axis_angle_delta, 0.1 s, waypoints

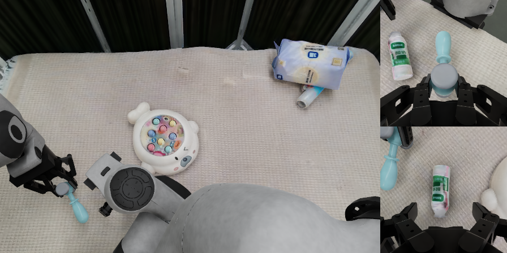R 248 188 101, 11 30 -95, 82 -56 -8, 85. L 250 350 89, -41 -30 -86, -60 80 0, 34. Camera 153 -8 844, 37 3 -93, 6 -100 0

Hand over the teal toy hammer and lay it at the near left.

right position: -0.8 0.7 -0.9; rotation: 0.20 0.03 -0.98 0.7
left position: -0.9 1.0 -1.0; rotation: 0.01 -0.14 -0.99 3.2; gripper: 2.2
